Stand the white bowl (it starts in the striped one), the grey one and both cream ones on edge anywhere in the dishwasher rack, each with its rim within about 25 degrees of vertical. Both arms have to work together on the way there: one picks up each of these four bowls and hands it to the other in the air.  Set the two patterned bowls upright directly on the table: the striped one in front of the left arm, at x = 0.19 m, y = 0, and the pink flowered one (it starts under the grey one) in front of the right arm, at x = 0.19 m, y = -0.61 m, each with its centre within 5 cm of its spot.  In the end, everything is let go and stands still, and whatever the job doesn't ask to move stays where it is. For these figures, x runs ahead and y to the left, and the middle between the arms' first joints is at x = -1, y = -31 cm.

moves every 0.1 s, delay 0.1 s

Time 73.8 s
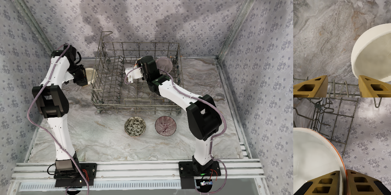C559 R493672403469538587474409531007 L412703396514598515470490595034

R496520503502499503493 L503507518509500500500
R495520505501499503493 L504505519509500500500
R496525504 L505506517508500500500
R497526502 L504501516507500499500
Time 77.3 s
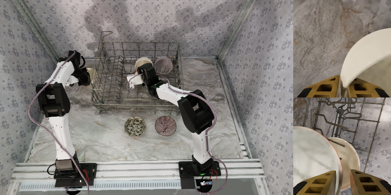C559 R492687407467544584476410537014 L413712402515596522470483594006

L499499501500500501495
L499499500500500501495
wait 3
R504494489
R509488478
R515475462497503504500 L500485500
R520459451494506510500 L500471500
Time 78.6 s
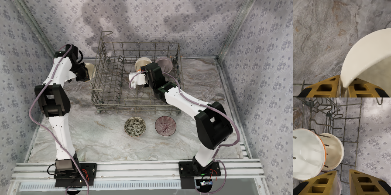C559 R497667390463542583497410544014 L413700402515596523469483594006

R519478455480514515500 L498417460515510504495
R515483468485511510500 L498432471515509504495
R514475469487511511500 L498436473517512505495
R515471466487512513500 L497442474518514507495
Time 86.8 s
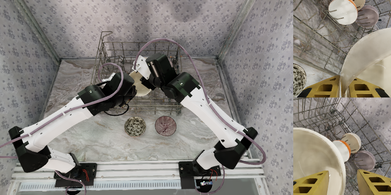C559 R502639362464558573559454567033 L487655349530571564566436540006

R498506504
R499505504
R499503502
hold
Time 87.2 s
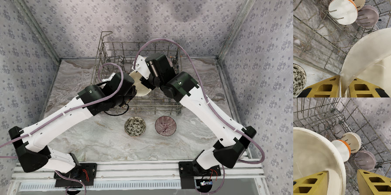C559 R501640364464559572559454567033 L487655349530571564566436540006

hold
hold
R499500499500500500466
R499500500500500500466
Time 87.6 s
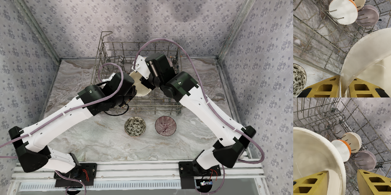C559 R501640363464559572559454567012 L487656349530571564566437540006

R500500500500500500488
R500500499500500500494
R500500499500500500494
R500500499500500500494
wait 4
L499501500500500500529
L499501500500500501529
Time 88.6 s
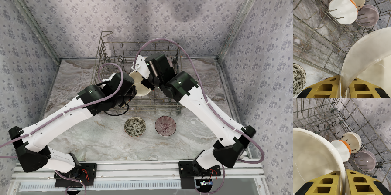C559 R501641364464559572559454567006 L487655349530571564566436540014

L500501499500500500520
R500495500
R500494500 L499502500
R500494500 L499502500
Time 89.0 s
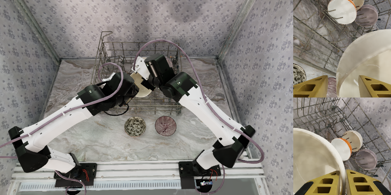C559 R501642363465561571558454567006 L487655349530571564566436539034

R500494500 L496496494
R500494500 L493490488
R500494501 L492485476497499501500
R500494501 L492485465495499502500
R507498512506498497494 L498502461491497505500
R513501523510496493494 L501522462487496507500
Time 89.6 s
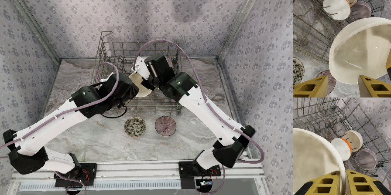C559 R502642364465561572558454567006 L489647341535569563565434536034

R512501522510496494494 L499528475488495508500
R514502526513495491494 L503535479487494509500
R511499528517492490494 L508541481486494510500
R507496522516492493494 L508537484488495510500
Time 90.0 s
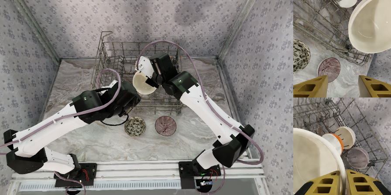C559 R507646371469559575550443565006 L492652332534576556567439543034

R510494524518492491494 L510540483487495510500
R510489526521490491494 L511541482485495510500
R507485520518491493494 L509535484487496509500
R510485522520491492494 L511540482485496509500
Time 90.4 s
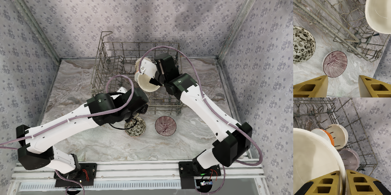C559 R512651379471555579538431562006 L497660329529582550569446549034

R509483523522490491494 L513543479483496509500
R505485518519491493494 L511537481485497508500
R509485520520492491494 L513543480483498510500
R508483524522490490494 L514545480482498510500
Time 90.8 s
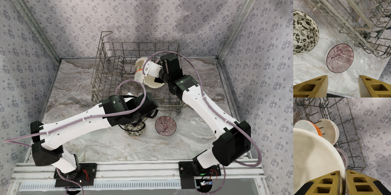C559 R515652385471548583527421555006 L502667326526587542569453555034

R506485519519491493494 L510538483485498509500
R509488523520491491494 L511543482484498510500
R508491526521490489494 L513545482483498510500
R504493522518491491494 L511539484485498509500
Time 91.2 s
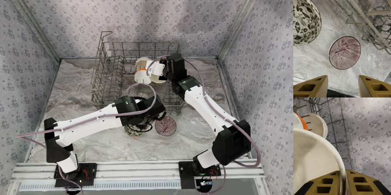C559 R519651391469538587515412544006 L509674324524591533570460559034

R506498525518492490494 L510543484484498510500
R505500524518491490494 L508541484485498510500
R505500524517491490494 L509539484486498509500
R506503521515493491494 L504540485487498510500
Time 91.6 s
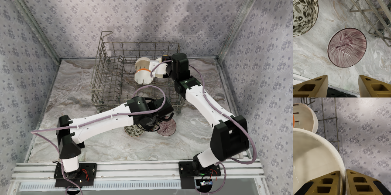C559 R523654398467532589503406534006 L515682323522594525571467562034

R502502515514493493494 L500537486489498509500
R499502511512494495494 L498532488490498508500
R498502509511495497494 L498529489491498508500
R499501509510496498494 L497530490492498508500
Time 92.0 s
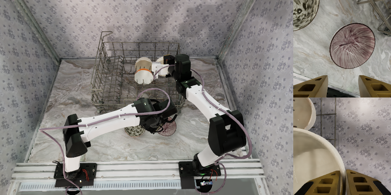C559 R524657401465527590496404528006 L516687321520596521572471564034

R500501508509496498494 L498530491492498508500
R501501507509496498494 L498528491493498507500
R501502507508497498494 L498528492493498507500
R500502506507497498494 L498527492493497506500
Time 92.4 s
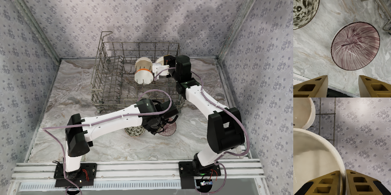C559 R525659403464524590494403524006 L517689321519596519572473564034

R499500505506497498494 L496526492493497507500
R499499503506498499494 L495525492493498507500
R499497502506498500494 L494524492493498507500
R499498502505498500494 L494524492494498507500
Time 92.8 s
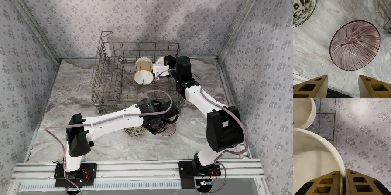C559 R525660404464523590493403522006 L518690321519596518572473564034

R500498502504498500494 L493523492494498507500
R500498502504498500494 L493524492494498508500
R500499502504499500494 L493521492494498507500
L493515493496499506500
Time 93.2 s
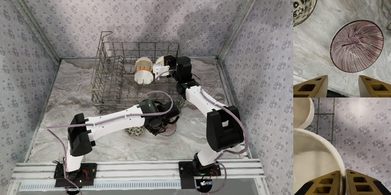C559 R525660404463521590493402520006 L518694321517597516572477566034

R499498501 L493507495497499504500
R499497500 L492503496498500503500
R500497500 L493503496499500503500
L494502497
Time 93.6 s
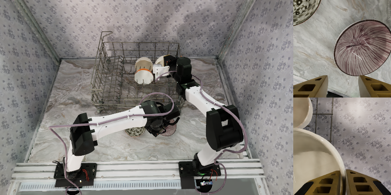C559 R525659404462519590493402518006 L517696320514598514571480567034

L497499499
L499498500
L500498500
L500498500
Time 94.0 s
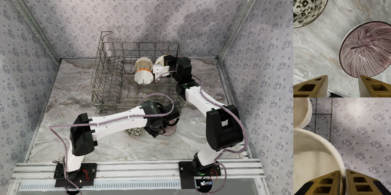C559 R525659404462519590493402518006 L517696319513598514572481567034

L500498500
L501498500
L501497500
L501497500
L501498501
L501498501
R499514498500499499494 L502506500
R498528497501498497494 L502515500
R498540496501498498494 L504523500
R497546497 L508524502500500496500
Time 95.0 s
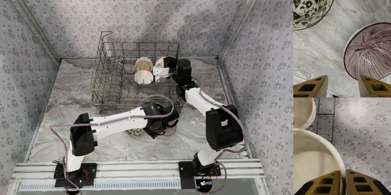C559 R525666403462521590491402519006 L515701318510599512573485567034

R497529499 L512515504501500495500
R497520502502499500494 L513515505501500494500
R497515503 L514514506501499494500
R497521503500499501494 L512518506501499496500
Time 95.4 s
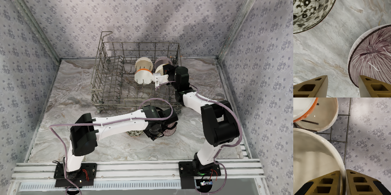C559 R525675403462521590490402519006 L515705318511599512572483567034

R498520501 L511514506501499496500
R498518502497499501494 L511515506500499497500
R499514503497499501494 L509517505
R499516504496499501494 L508518505
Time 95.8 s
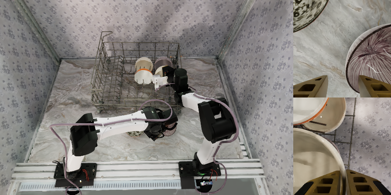C559 R524680404461523589489403520006 L517707318513598513572481567034

R499517505495499501494 L507518505
R499517505495500501494 L506517505
R498517505494500501494 L507516506
R497516505494499501494 L506516506
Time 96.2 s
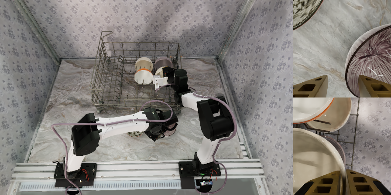C559 R525683405461524589489403522006 L517709319514598513572481567034

R497515505493499501494 L506516505
R497513504494499502494 L505515505
R497510502494499502494 L505513505
R498509502495500502494 L505512505
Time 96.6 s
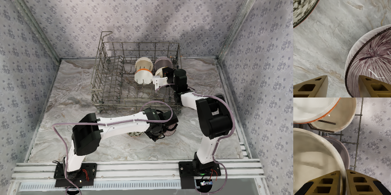C559 R525684405461525589489403523006 L518710319514598513572481567034

R498508502495500502494 L505511504
R498509502495500502494 L505512504
R498508501495500502494 L504510503
R498506500496500501494 L503505502
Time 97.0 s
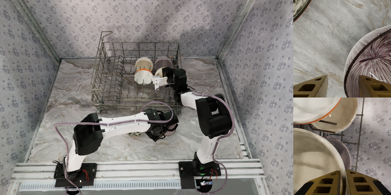C559 R525685406461527588490404524006 L519713319514598513572481567034

R499505499497499501494 L501501502
R499505498
R498505498
R498505498
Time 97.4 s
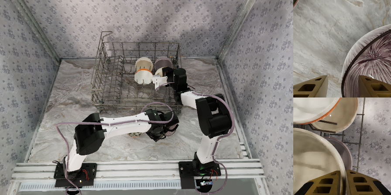C559 R525685406461527588490404526006 L519713319514598513572481567034

R498505498
R499505498
R499505498
R500505498
R500505499
R500504499
R500504498
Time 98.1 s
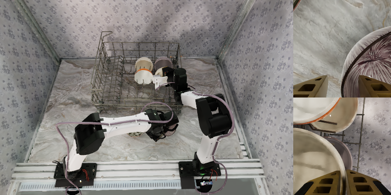C559 R525685406461527588491404526006 L519713319514598513572481567034

R500504499499501499514 L500499500500500500466
R501504499499501499508 L500499500500500500466
R501503499499501499505 L500499500500500500487
hold
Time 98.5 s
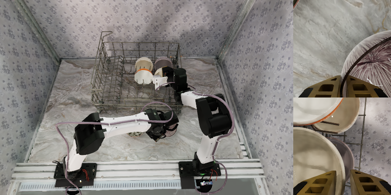C559 R525686406460528587491404527014 L519713319515598513571481568004

hold
hold
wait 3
R505497490
R509493481
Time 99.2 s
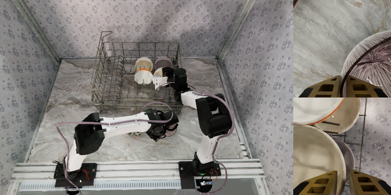C559 R525687406460529587491404528013 L519713319515598513571481568004

R511486468498500498500 L499488497
R511477460496499497500 L499476496
R509476466496499496500 L499472496
R505475468496498495500 L498460496
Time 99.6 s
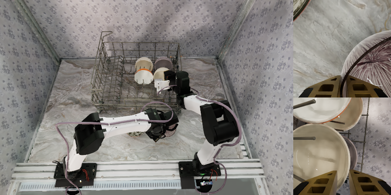C559 R528682396461532586490405531013 L517712319511599511572484568004

R501481467493498494500 L497450496502500497497
R498485462490497493500 L494441495502500496497
R497484461490497493500 L483441495503500494497
R498482463490497492500 L472444495504500493497
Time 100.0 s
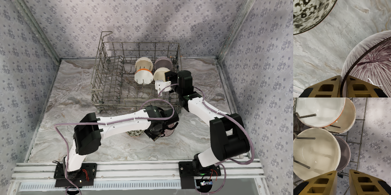C559 R526677387459540582485408537013 L514704317508599510572487568004

R498479466490498492500 L462453496504500493497
R499479475493499493500 L469467497503501496497
R499476475494499493500 L469478500502501496497
R499477472492499493500 L467483503503501496497
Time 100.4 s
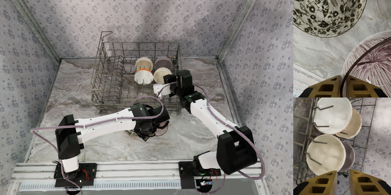C559 R525673378460551576479414546013 L504695315510599511572485568004

R498474468491498492500 L460484501503501495497
R499475474494498494500 L474479504504502493497
R500478471494499494500 L477479504505502491497
R500482468492499493500 L474484504504503492497
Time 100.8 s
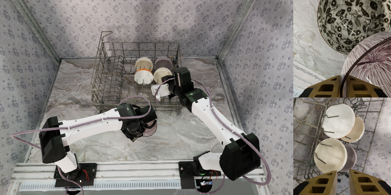C559 R522668371462559571472420553013 L491694314508599510571487569004

R497480464491498493500 L464488502504502494497
R499479471494499495500 L475486505504502493497
R500483469493500495500 L477486505505503492497
R500488467491501495500 L473489504504503493497
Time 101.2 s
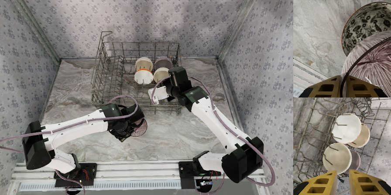C559 R519666363463568564465427558013 L479694313509599510571487569004

R497488463490500494500 L465491503504503494497
R500487470493501496500 L475489504505503493497
R500493470492501495500 L475490503505503494497
R500499469491502494500 L470493502504504495497
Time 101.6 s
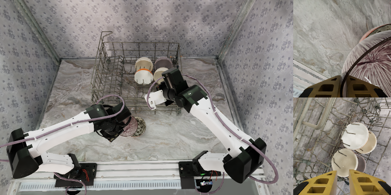C559 R516665354466575556459434563013 L467693313510599511571485569004

R496500465490501494500 L462496502503503496497
R499499473492501495500 L471494502504503496497
R500505475491502495500 L471495501504504496497
R498510475491502494500 L469497501503505497497
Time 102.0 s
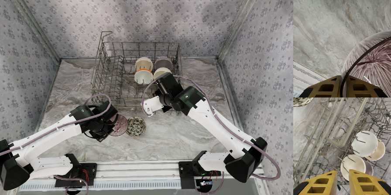C559 R513665345468581549454442567013 L456694313511599511570484570004

R494514471489501493500 L461498502503504497497
R496510477491501494500 L471496501504505497497
R498511480492502494500 L472497499504506497497
R497513479492502494500 L470499500503507497497
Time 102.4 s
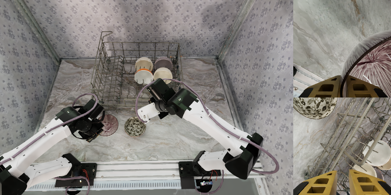C559 R510670337473587540449451571013 L444695313511599511569484570004

R494517476491501493500 L462501501503505497497
R497514481492501494500 L471500500503506498497
R498516481492501494500 L473500499504509498497
R498517479492501494500 L472501500504509497497
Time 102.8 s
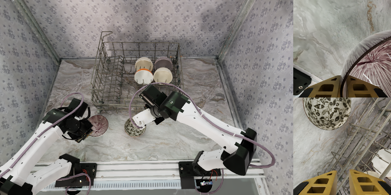C559 R506675331476591534446459573013 L431697313511599510568485572004

R495522474490500493500 L464502501504508497497
R499520479491501493500 L474501501505509498497
R500523479491502493500 L475501501505511498497
R500525477491501492500 L473503502505511498497
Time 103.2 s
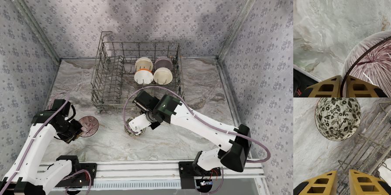C559 R502680326479594528444465575013 L420698312511599510567485572004

R499527474490500492500 L467504503505508498497
R500524477491501493500 L474504503504509499497
R502523483492501494500 L484508504505511498497
R502521486493501495500 L490511505506510498497
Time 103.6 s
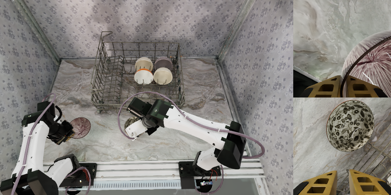C559 R499686321483596523441472576013 L409701311512599508567486573004

R502521488494501496500 L491512507507508499497
R501519488494501497500 L491509511507507499497
R499515490495500499500 L492507514508505500497
R497512492496500500500 L493506514508504500497
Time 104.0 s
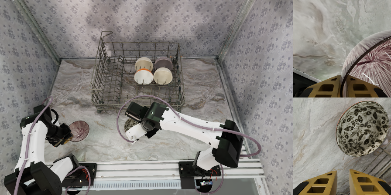C559 R500691318488597520440477577013 L406705310514599506570486570004

R497512492496500500500 L494505513508504500497
R497512492496500499500 L493504512508503500497
R498512492495500499500 L493505512508503500497
R499511493495500499500 L495504511507502500497
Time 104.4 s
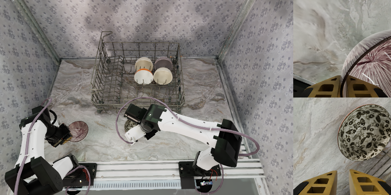C559 R499693318488598519440478577013 L404707310514599507570485569004

R500509493496500500500 L497502512507502500497
R500507494496500500500 L498499512507502500497
R501506494497500500500 L499498511507502500497
R500504494497500500500 L499498510507502500497
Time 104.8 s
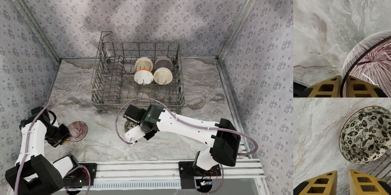C559 R499694317488598518440478577013 L404708310514599507571485569004

R501504494497500500500 L499498510506501500497
R501504494497500500500 L499498509506501500497
R501504495497500500500 L500498506504501500497
R500502497 L500499504503501500497
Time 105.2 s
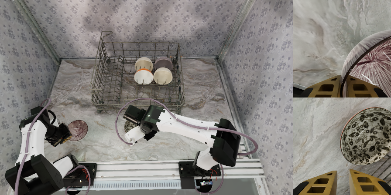C559 R499695316489598517440480578013 L404708312514598511572482567004

R500501498 L500499502
hold
hold
hold
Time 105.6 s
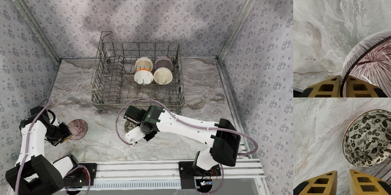C559 R499695316488598515440481578013 L404708313515598513572481567004

hold
hold
R495513501500500500520 L500504499
R491524502499500500520 L500508499
